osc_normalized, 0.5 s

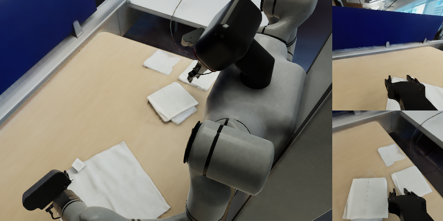R 236 -332 60, 29 -16 -94, -47 -89 1, 37. L 423 319 135, 79 -23 -57, -27 -96 1, 64. Camera -9 432 878, 27 -54 -80, -90 -44 0

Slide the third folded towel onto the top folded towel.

[0.031, 0.300, -0.183, 0.003, -0.009, -0.018, -0.16, 0.000, 0.000, 0.000, 0.000, 0.000, 0.000, -1.00]
